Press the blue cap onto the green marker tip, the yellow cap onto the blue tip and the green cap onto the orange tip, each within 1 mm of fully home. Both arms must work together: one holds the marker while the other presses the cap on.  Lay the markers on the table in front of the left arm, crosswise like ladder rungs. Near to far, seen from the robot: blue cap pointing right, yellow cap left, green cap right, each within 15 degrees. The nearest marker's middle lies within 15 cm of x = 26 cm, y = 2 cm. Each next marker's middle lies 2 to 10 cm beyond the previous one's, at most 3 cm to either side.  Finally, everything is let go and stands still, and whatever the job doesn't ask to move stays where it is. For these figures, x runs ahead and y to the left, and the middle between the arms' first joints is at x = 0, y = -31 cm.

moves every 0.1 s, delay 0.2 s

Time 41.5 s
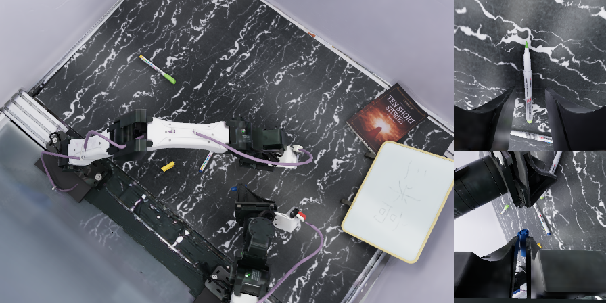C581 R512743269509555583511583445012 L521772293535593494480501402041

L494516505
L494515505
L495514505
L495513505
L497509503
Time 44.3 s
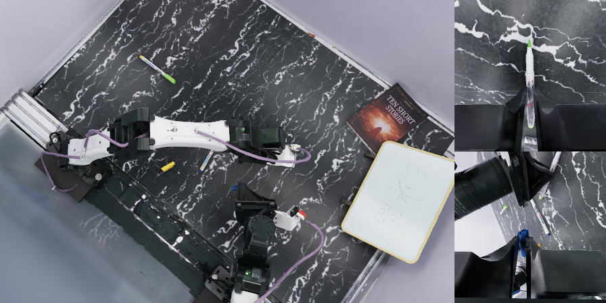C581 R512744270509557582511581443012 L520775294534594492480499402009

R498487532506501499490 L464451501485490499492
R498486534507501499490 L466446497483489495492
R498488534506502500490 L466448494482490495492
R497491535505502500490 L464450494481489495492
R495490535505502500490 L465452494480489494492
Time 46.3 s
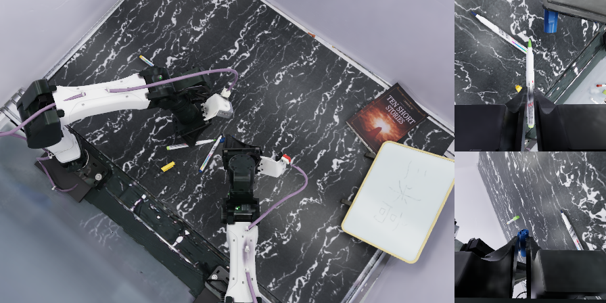C581 R504745302508557582513581443012 L478749299541581458517448416009

R491496504503502502490 L486480493494499497492
R491496503502502502490 L489481493495500497492
R492496503502502501490 L492482492495500497492
R494496503502502501490 L494484492496500497492
R496496503502502501490 L495484492496500496492
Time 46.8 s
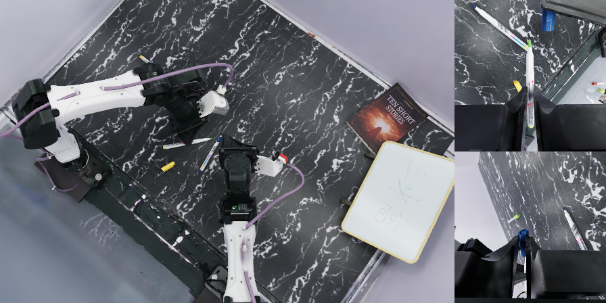C581 R502744303508557582513581443012 L476747299542580457518446418009

R496497502502502501490 L495484493496500496492
R496497502502502501490 L495484493496500496492
R496497502502502501490 L495484493496500496492
R497497502502502501490 L496485493497500496492
R499497502 L496490495498500498492
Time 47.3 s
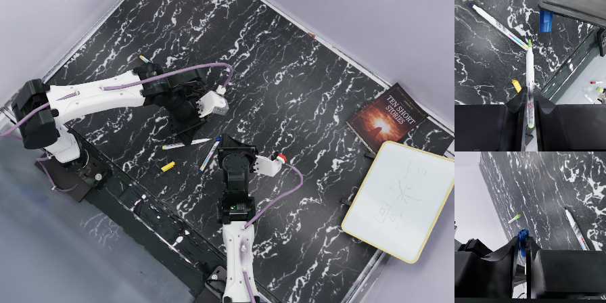C581 R501744303509556582513581443012 L475746299542579456518445418009

R500498502 L497497497
L498502498
L499504500
L500504500
L501503501
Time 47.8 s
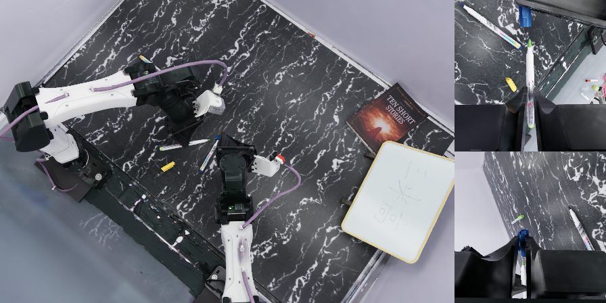C581 R500743303510555583511582444012 L474742297545577454515443419009

R500502499 L501503501
R500502499 L501503501
R500502499 L501503501
R500502499 L501503501
R500502499 L501503501
R500502499 L501503501
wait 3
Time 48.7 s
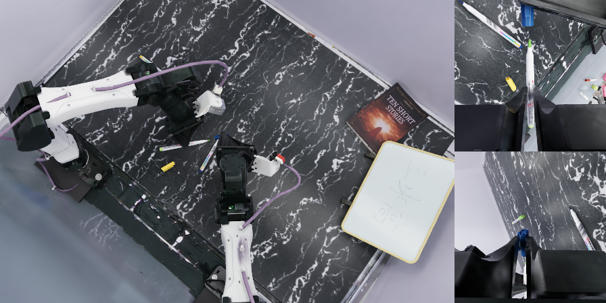C581 R500743304510554583511583445012 L474743297544577454516443420009

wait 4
R497502497
R495502496
R494502495
R496502495
R499502496
R501500497
R502500497
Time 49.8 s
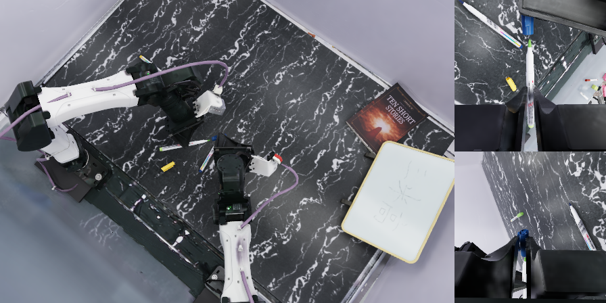C581 R499744303509555583512582444012 L474743297544577454517443420009

R502500497
R502500497
R501499498
R501497499
R500496500
R500496500
R500497500
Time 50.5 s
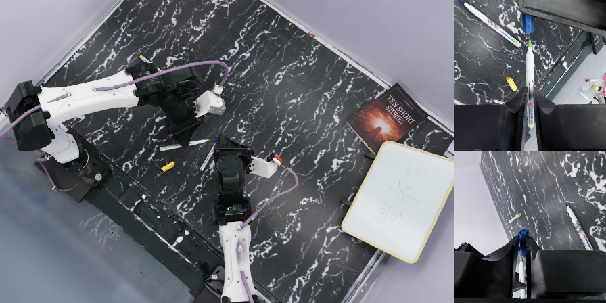C581 R499745303510556583511582444012 L474743297544577454517443419009

R500498500
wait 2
R498500499
R497499499500499501490
R494500499500498501490
R492500498
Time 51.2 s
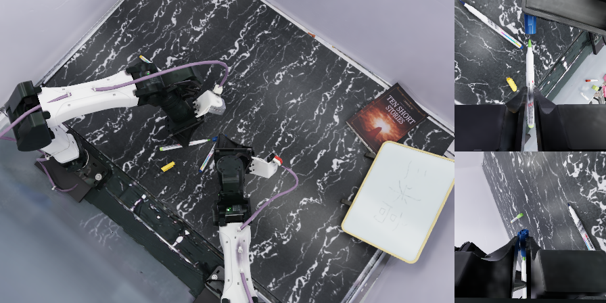C581 R499744303510555583511582444012 L474743297544577454517443419009

R493501498
R491501498499497500490
R492501498
R493501498499497500490
R492501498
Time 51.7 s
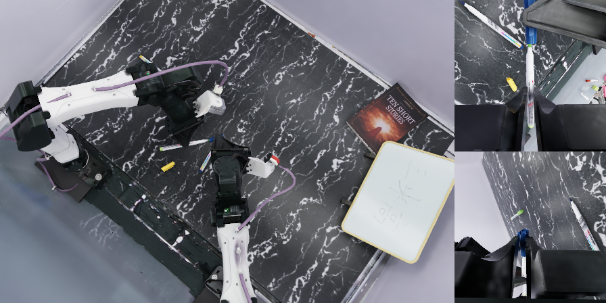C581 R496743302508555583512583445012 L474743297544577454517443419009

R493501498
R491501497
R489501497499500500490
R489501497499501501490
R490501497499502501490
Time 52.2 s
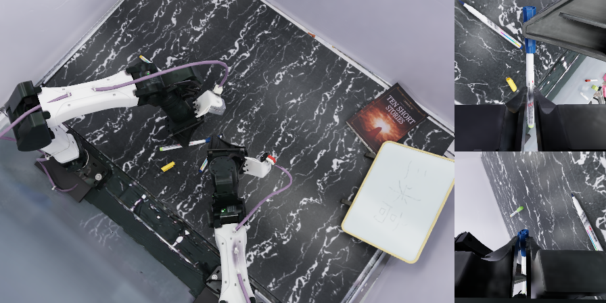C581 R494743302507554584513583445012 L474743297544577454516443420009

R492501497499503501490
R494501497499504500490
R492500497
R492500497
R490500497
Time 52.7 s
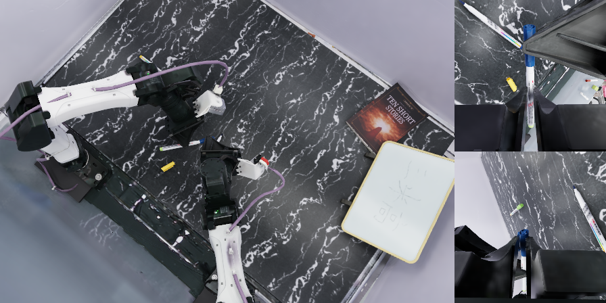C581 R490743301509554583512583445012 L474743297544577454517443419009

R489500497
R486500496
R500500500500500500490
R500500500
L502499501
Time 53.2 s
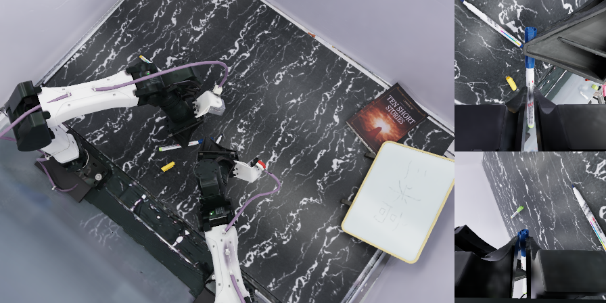C581 R489744301513554583510583445012 L474743297543578454517443420009

L502499501
R489500498500496502490 L511497504502500495492
R479500497499492504490 L519494508504500491492
R472499495499489505490 L526491511505500487492
R466499494499487506490 L531489514506500485492
R462499493499485507490 L535487516507500483492
R462499493499485507490 L535487515507500482492
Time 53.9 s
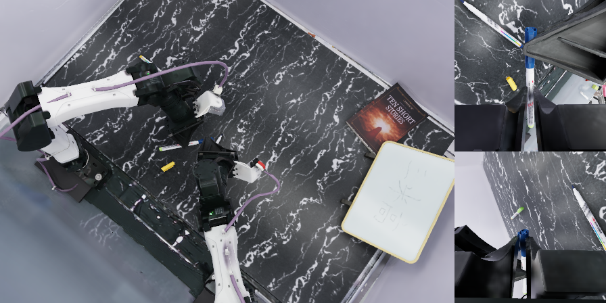C581 R490743301514554583510583445012 L474743297543577454517443419009

R459499491498483508490 L538485517508500481492
R456499491498482509490 L541484518508500480492
R453498490498481509490 L543483519509500478492
R450498489498479510490 L545481520509499477492
R448498488498478510490 L547480521510499476492
R445498487498477511490 L549479522510499475492
R446499487497477510490 L548479522510499476492
R446499487497477510490 L547479522510499476492
R446499487497477510490 L547479522510499476492
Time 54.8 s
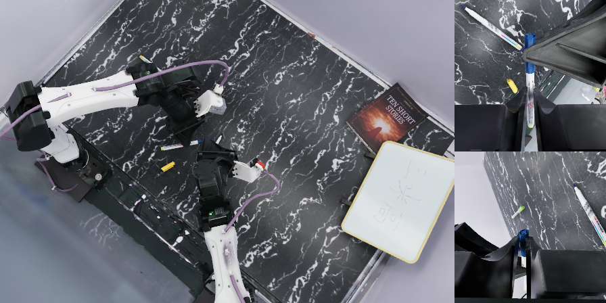C581 R489743301513554583510583445012 L475743298545577454515443419009

R446499487498477510490 L547479522510499476492
R446499487498477510490 L547479522510499476492
R446499487497477510490 L547479522510499476492
R446499487497477510490 L547479522510499476492
R446499487497477510490 L547479522510499476492
R446499487497477510490 L547479522510499476492
R446499487497477510490 L547479522510499476492
R446499487497477510490 L547479522510499476492
R455499489498481509490 L539483518509499480492
R463500491498485507490 L532486514507500484492
R476500494498490504490 L520491509504500490492
R488501496499495502490 L509496504502500495492
R494501498499497501490 L504498501501500499492
R499502499499500499490 L498501499499500502492
R500502499 L497501499
R500502499 L496501500
R501502500499499500521 L495501498
R502502500499499500521 L494501498
R504501499499499500519 L491501498
R507500498 L488501497
R510494489 L485501496
R514488481 L483501495
R513490481496495495500 L476501499503504501492
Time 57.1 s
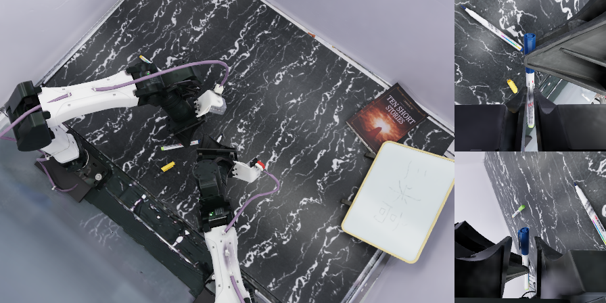C581 R489743301512553584510583446032 L475743298545577454515443419009

R509496485493491490500 L470501504506508500492
R503507488489487485505 L461506513510514499492
R500511489486484482505 L453510519512518500492
R499504493489486485500 L458511515510515501492
R498499496491485485500 L456513516510517502492
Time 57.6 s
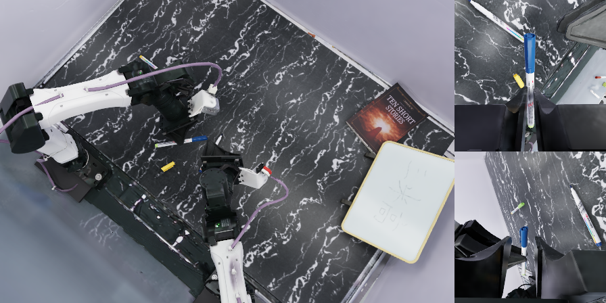C581 R492739295511554583518581445034 L470744300545578457509448415009

R497500495491485485500 L455513517510518502492
R498501496492486487500 L458512516509517502492
R496502496492485486505 L456514519509518502492
R494504496491484485505 L456515519510519501492
R495504497491485486500 L459513515508518502492
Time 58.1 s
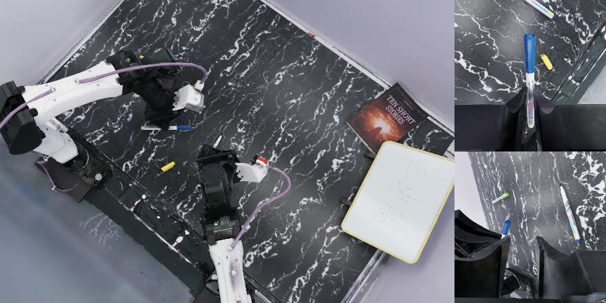C581 R490739293507560580539572443037 L459748310540583462495460408009

R494505498491484486500 L458514517509518502492
R492508497490482485500 L458515517510520501492
R491509497491484487500 L461514514508518502492
R490509497491482486500 L460516515508519502492
R489508497491481486500 L462517516509520501492
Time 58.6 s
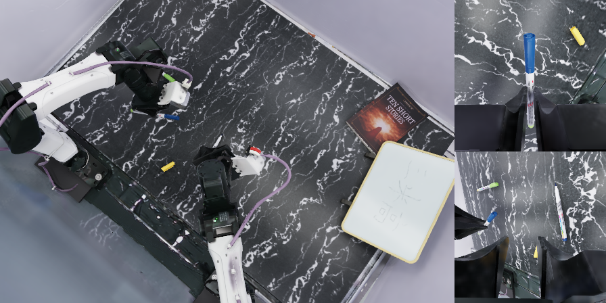C581 R489739292504564576557561445040 L449753321537587468478474406009

R491506498492483487500 L464517512507518502492
R490506498492482487500 L464520514508519502492
R490507497491481486500 L467522517510520500492
R491507498492483488500 L470521514508518500492
R490508498491481487500 L471524513509519500492
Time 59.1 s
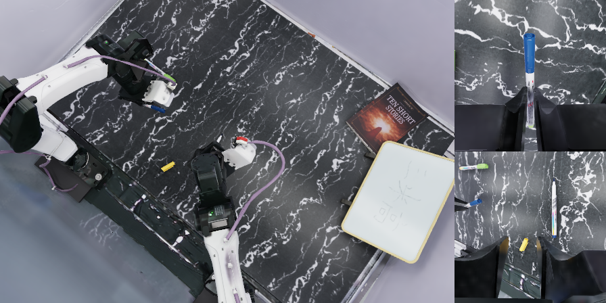C581 R487740291501569572574549453041 L439759330532591473462486409009

R490509497491479486500 L475526513509520500492
R488509497490476484500 L478529509508518501492
R487509496491474484500 L481529506506516501492
R488510495491473484500 L486525501503512501492
R489510495490473484500 L489522497500509502492
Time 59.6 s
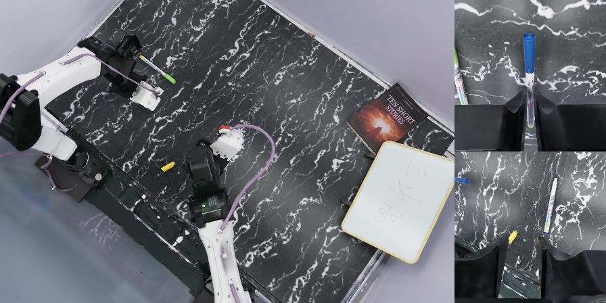C581 R483742290497574567588534467040 L432767339530593481446500416009

R488510496490472484500 L491517493498505502492
R488509497491472485500 L491514491497504503492
R488510495491472485500 L490511488496502503492
R489510495491472485500 L490509487495502504492
R489510496491471486500 L489508486494501504492
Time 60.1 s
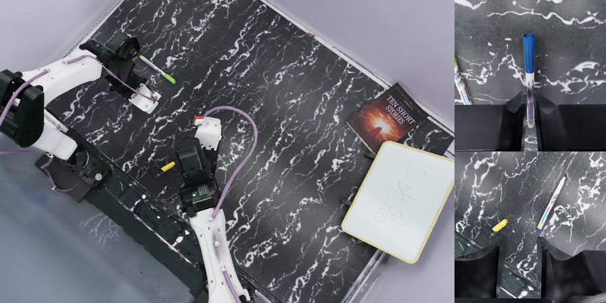C581 R479744290492580559598516492040 L431772342531594484440506420009

R489510496491471487500 L489507486494501504492
R489510495491471487500 L489507485494501504492
R489510495491471487500 L490507486494501504492
R488510495492470488500 L491505488495501503492
R489510495492470489500 L494502492496501502492
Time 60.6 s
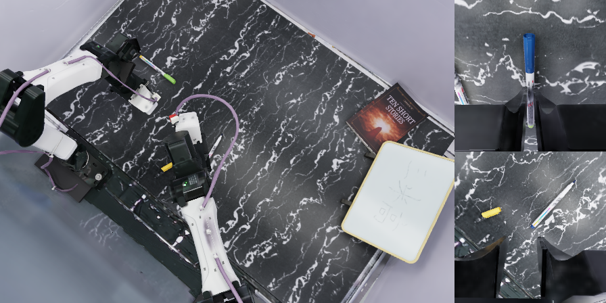C581 R476746289489586550598500521041 L430774341530594484439505421009

R490510494492470489500 L497500495
R489510495492470490500 L499499497
R488510495492469490500
R488511495492469491500
R489511495491469491500
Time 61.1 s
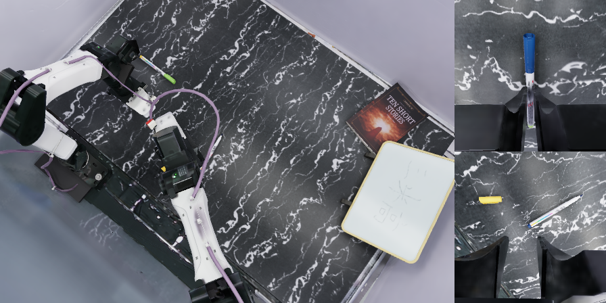C581 R472749289486590541585490551041 L428775338527594479438500421009

R489511494491469492500 L502499501
R489510494492469492500 L502499501
R488511493492468493500
R488511493492468494500
R488511494491468495500
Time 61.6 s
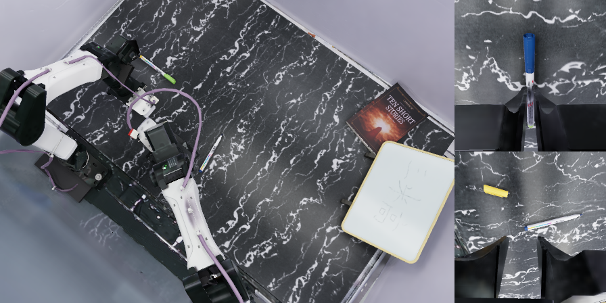C581 R468751289483593532563486576041 L428775338527594479438500421009

R489511493491468495500
R489511493491468495500
R488511491491468496500
R488512491491468497500
R488512491491468498500
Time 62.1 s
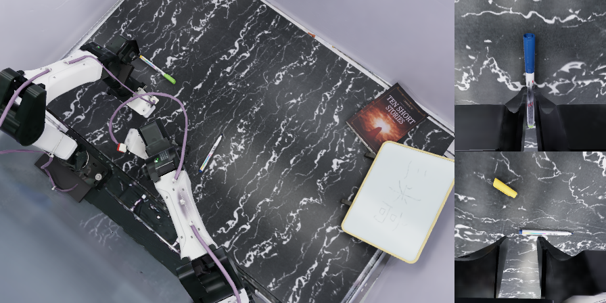C581 R465754289481596521533486593041 L428775338527594479438500421009

R488513491491468498500
R488512491491468499500
R488512490491467499500
R489513490491468500500
R489513489490469500500
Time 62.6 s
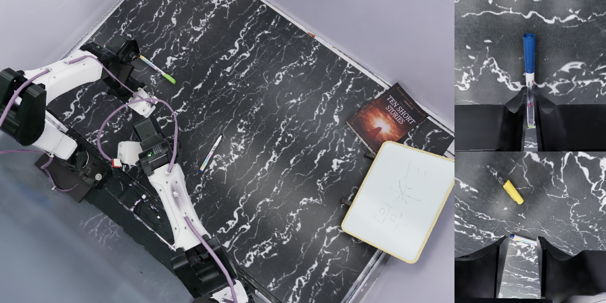C581 R461756289480597511499489599041 L428775338527594479438500421009

R491511489491475501500
R492511489491475501500
R492511488490474502500
R493511489490474502500
R494511488490476502500
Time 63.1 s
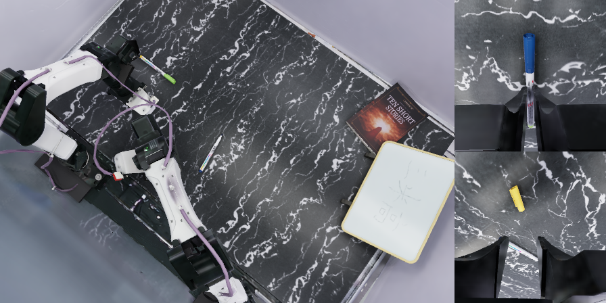C581 R459759289479598502469491595041 L428775338527594479438500421009

R496510487491482502500
R498507487491488501500
R498505488492493501500
R499505489492496501500
R499506489492497501500
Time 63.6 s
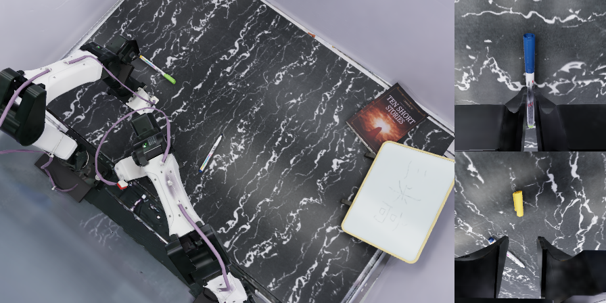C581 R458760289479598496450493586041 L428775338527594479438500421009

R499506489492498501500
R499505490492499501500
R500504492494499500500
R501501495496500500500
R502500497
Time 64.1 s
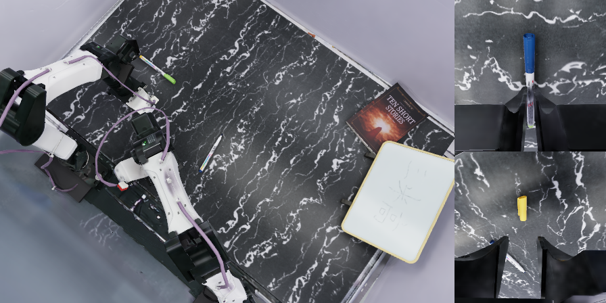C581 R457762287478597491448496585041 L428774338527594479438500421009

hold
hold
hold
hold
L500500500500500500522
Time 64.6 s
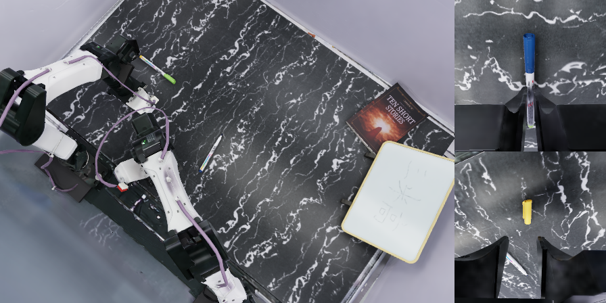C581 R457762286478597487447499585041 L428774338527594479438500421009

L500500500500500500522
L500500500500500500520
hold
hold
hold
hold
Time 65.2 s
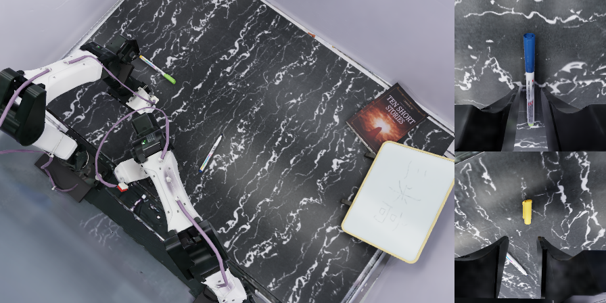C581 R457762286478597487447499585041 L428774338527594479438501421029

R495506499 L500496500500498500500
R489512497 L501491500500496500500
R487523496 L503485500500489500500
R486534493500502499500 L505479499500483500500
R489538491 L508475496499478500506
R493537494 L512474494498475500506
R496528498 L515476493497472501507
R497521500 L516479492496471501500
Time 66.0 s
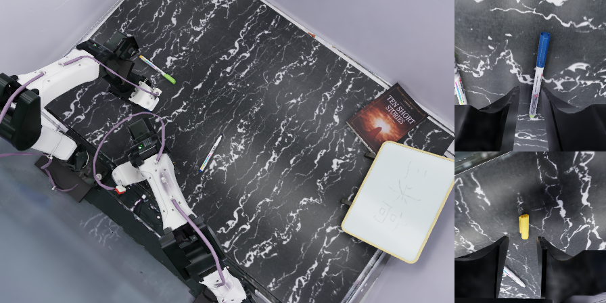C581 R454769285477597488447498585041 L431769340531594486450503413033

R498516499 L517481493497469501505
R499514497 L518482495498469502500
R500512495 L519482498499468502500
R501511494 L520483501501468502500
R501510494 L521485503502467502500
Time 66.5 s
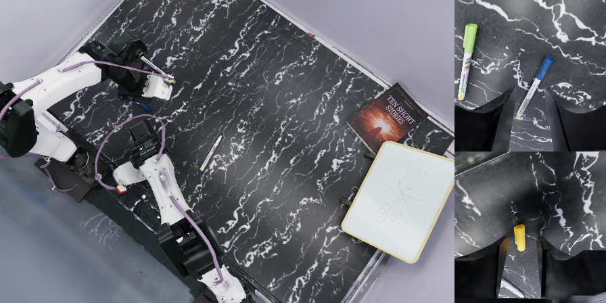C581 R452774286476597490448496586041 L438762337535593491479499402040

R501509494 L522486505502467501500
R501509493498501498500 L523487506503467501500
R501508494 L524488508503467501500
R501506496 L525492507502467501500
R501502499 L525494507502467502500
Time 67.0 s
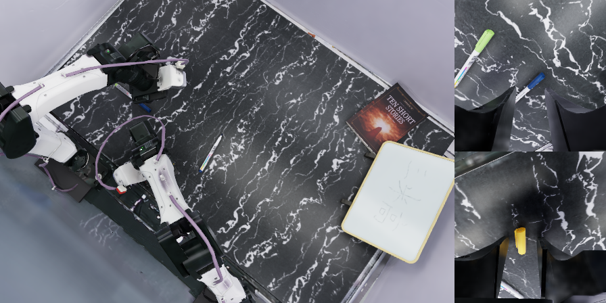C581 R452775285477597489449497586041 L447756336535594502512497401040

R501502499 L525496507502466502500
R501502499 L526495508503466501500
R501502499 L526495508503466501500
R501502499 L525496507503466501500
R501502499 L524497507503468501500
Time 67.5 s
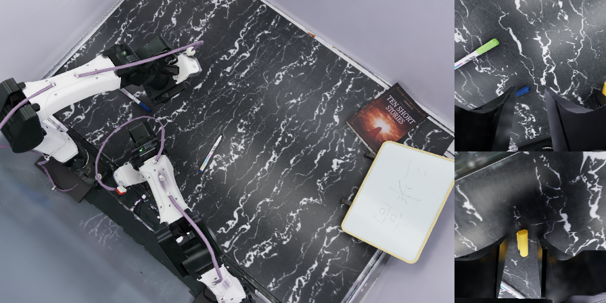C581 R453776285477597489449498586041 L457753336531594512544496410040

R501502498 L520499506503470502500
R501502499 L514501505503474503500
R501502499 L510502505503477503500
R501502499 L507503505503479503500
R501502499 L506503505504481503500
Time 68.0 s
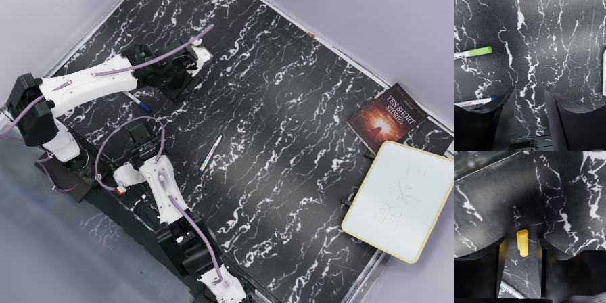C581 R453776285477597489449498586041 L467752336527594520569495428040

R501502499 L506503506504482503500
R501502499 L503502506504487503500
R501502499 L503504506504486503500
R501502498 L502506506504485503500
R501502499 L502506505504487503500
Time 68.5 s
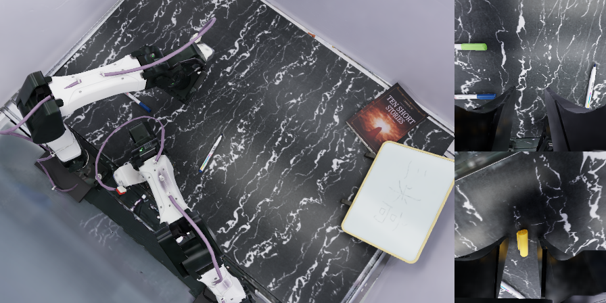C581 R453776285477597489449498586041 L471752336523594524581495442040

R501502499 L500505505504491503500
R501502499 L499503506505494503500
R501502499 L498501506505496503500
R501502499 L498501506505497503500
R501502499 L498501506505497503500
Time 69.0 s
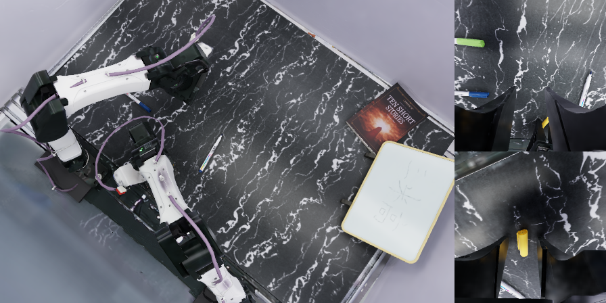C581 R453776285477597489449498586041 L472754336520595525586495450040

R501502498 L498501505504498503500
R501502499 L498501504503498502500
R501502499 L499501503
R501502499
R501502498
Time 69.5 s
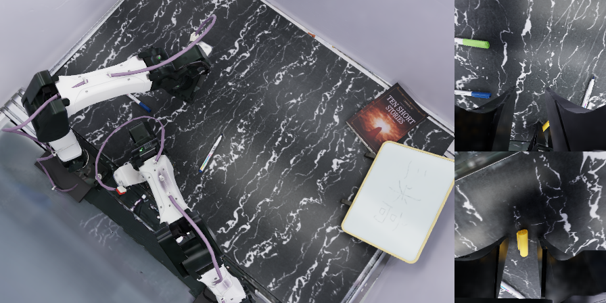C581 R453776285477597489449498586041 L471754337517594529588499452040

R501502499
R501502499
R501502499
R501502499500499499460
R501502499500499499460
R500502500500499500473
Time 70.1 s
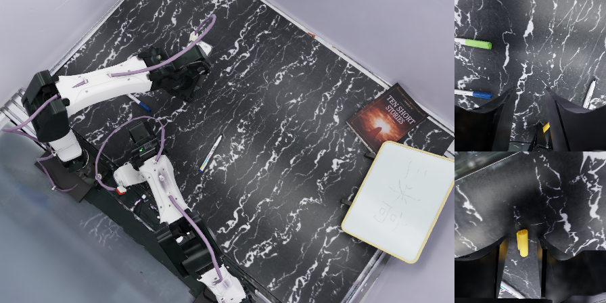C581 R453776284478597489449498586034 L471754337516594530588500453040

R499502501501499500489
R499502501500499500489
R499502501500499500489
R499500501501501500490
R499497501501503500490
R500494501502510499490
R501491501502516499490
R502487501503522498490
R504484500504527498490
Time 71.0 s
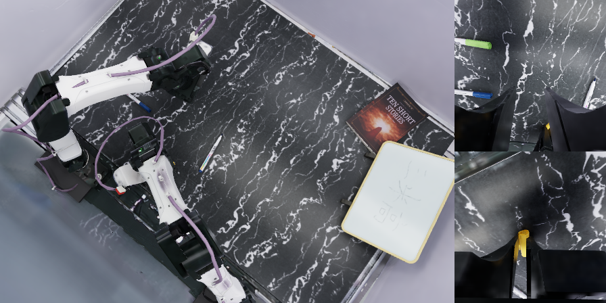C581 R453776284479597489452499588012 L471754337516594530588500453040

R506480499504530498490
R507477500505531499490
R507474501505532500490
R506471503507532501490
R505468505508532502490
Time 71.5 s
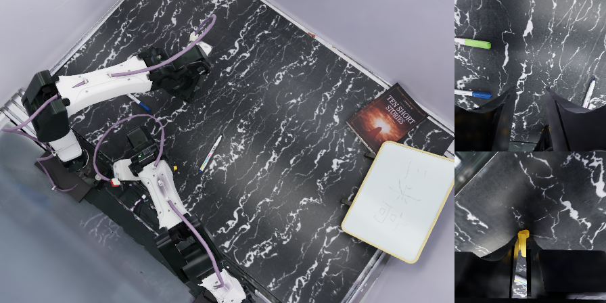C581 R454776283481598497479499598012 L471754337517594529588499452040

R504466506509532503490
R504467506509532504490
R505468506509532505490
R506469506509532506490
R506470507510532506490
